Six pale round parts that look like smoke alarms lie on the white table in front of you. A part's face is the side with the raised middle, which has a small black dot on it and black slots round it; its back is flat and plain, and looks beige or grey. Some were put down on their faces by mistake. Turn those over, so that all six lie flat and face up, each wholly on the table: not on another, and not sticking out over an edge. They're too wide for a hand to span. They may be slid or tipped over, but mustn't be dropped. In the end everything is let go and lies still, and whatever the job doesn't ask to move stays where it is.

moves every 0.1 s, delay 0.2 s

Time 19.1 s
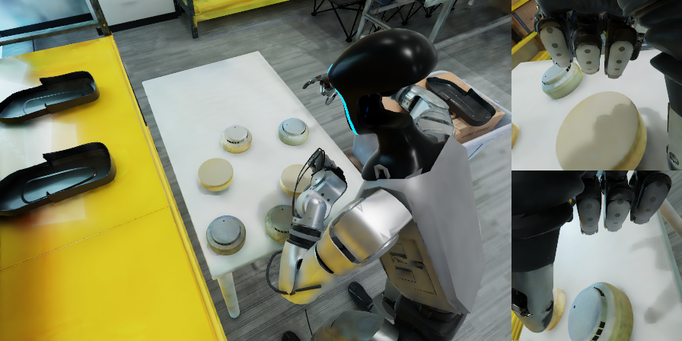C552 R549646433436555446558489419082e608621391 L543653361471594516546500589085e523640295

hold
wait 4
L500506502
L499511504501500501500
L500516506
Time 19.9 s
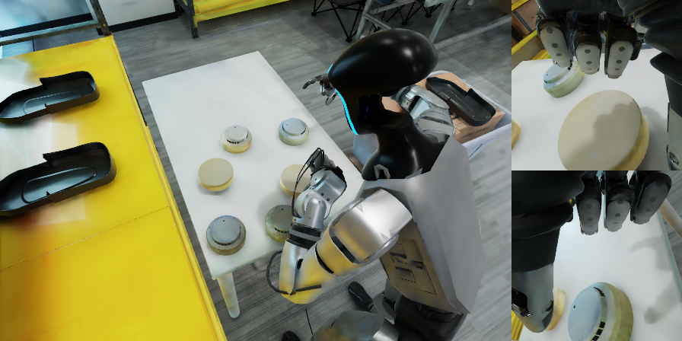C552 R549646433436555446558489419082e608621391 L543653361470594516545500589085e523640295

L501517507501501502500
L497521510501501504500
L494524512502501505500
L488520512502500505500
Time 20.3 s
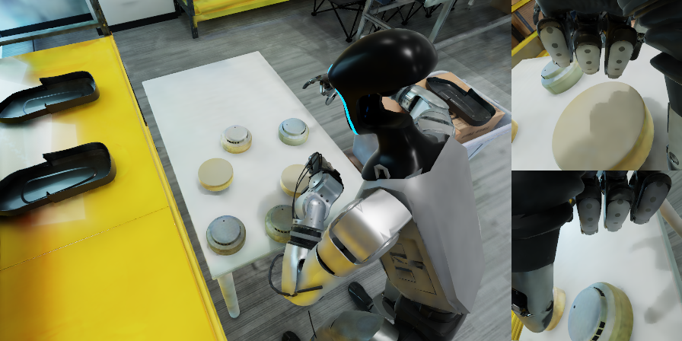C552 R549646433436555446558489419082e608621391 L542659364468593517545499589085e524640295

L485512511502500505500
L484504509503501506500
L484500508504502507500
L485499507506503510500
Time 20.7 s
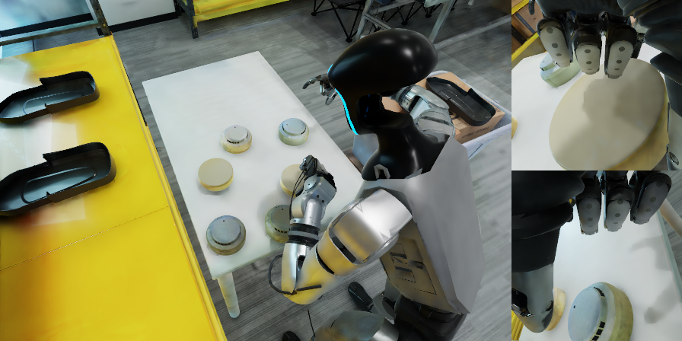C552 R549646433436555446558489419082e608621391 L538664368463591520546500589085e523640295

L485498508507505511500
L485498508508505513500e484491499
L485498507508505513500e482489499
L491499504505503508500
